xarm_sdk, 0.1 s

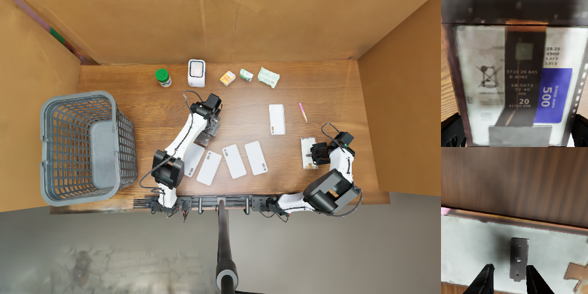R 250 -472 36, 7 -2 -100, -99 -14 -7, 24. L 368 75 96, 0 5 -100, -44 -90 -4, 76. Camera 141 1 1019, 15 0 -99, 0 -100 0
right.set_servo_cartesian([249.7, -472.1, 35.7, -176.1, -1.9, -81.9])
right.set_gripper_position(215)
left.set_servo_cartesian([368.0, 74.8, 96.4, -177.5, 1.0, -26.3])
left.set_gripper_position(680)

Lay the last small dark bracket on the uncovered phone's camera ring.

right.set_servo_cartesian([248.9, -470.3, 31.6, -176.5, -0.9, -83.3])
left.set_servo_cartesian([378.0, 49.9, 87.1, -179.5, -0.1, -27.1])
left.set_gripper_position(619)
